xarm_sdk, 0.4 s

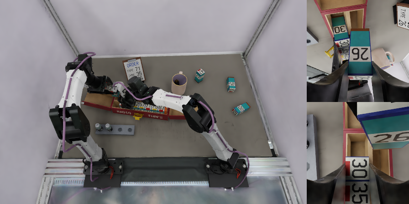R 328 219 90, 14 82 -55, 99 -17 -1, 36. L 359 266 184, 21 -23 -95, 96 -15 25, 36. Camera -157 10 965, 49 4 -87, 0 -100 -5
right.set_servo_cartesian([328.3, 218.5, 89.8, -179.2, -56.4, 79.5])
right.set_gripper_position(331)
left.set_servo_cartesian([358.8, 266.3, 183.6, 165.3, 11.1, 78.1])
left.set_gripper_position(331)

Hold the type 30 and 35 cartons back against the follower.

right.set_servo_cartesian([328.4, 218.6, 89.8, -179.2, -56.4, 79.5])
right.set_gripper_position(222)
left.set_servo_cartesian([346.3, 267.3, 177.7, 164.8, 11.4, 77.4])
left.set_gripper_position(220)
